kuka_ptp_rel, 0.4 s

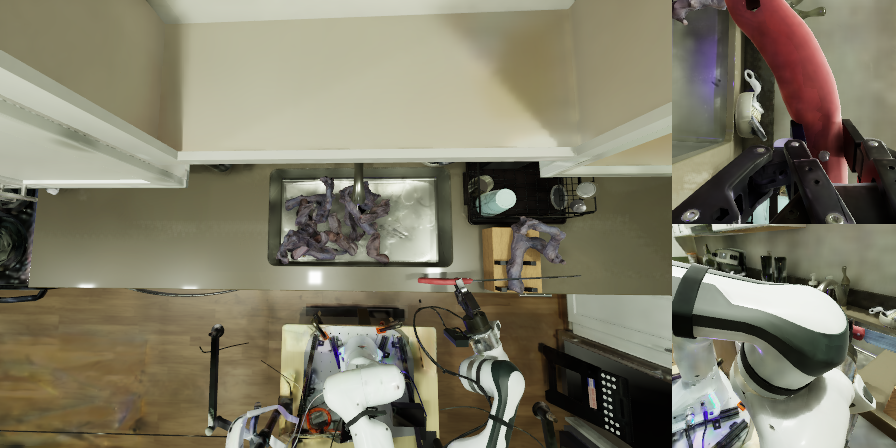R joints 14 -61 -89 -149 38 130 -33, 339 -296 147, 90 43 0, -1 3 100, 31. Camera 420 54 1150, 9 6 -99, 5 -100 -6

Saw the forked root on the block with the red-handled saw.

PTP_REL {A1 -7.14, A2 -1.83, A3 6.36, A4 -9.53, A5 3.16, A6 3.54, A7 -0.73}
GRIP(0.1)
